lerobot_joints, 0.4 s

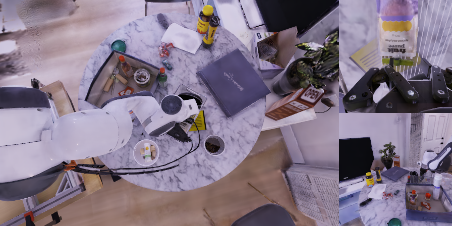R joints -35 46 20 -108 -32 161 -29, 639 -157 40, 18 -1 -98, -56 82 -11, 58. Camera 500 -288 942, 10 20 -98, 90 -44 0
{"j1.pos": -35.2, "j2.pos": 46.3, "j3.pos": 19.7, "j4.pos": -107.7, "j5.pos": -31.8, "j6.pos": 161.0, "j7.pos": -28.5, "grip.pos": 65}

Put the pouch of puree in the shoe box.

{"j1.pos": -33.4, "j2.pos": 46.2, "j3.pos": 17.7, "j4.pos": -107.8, "j5.pos": -34.0, "j6.pos": 163.0, "j7.pos": -25.4, "grip.pos": 65}
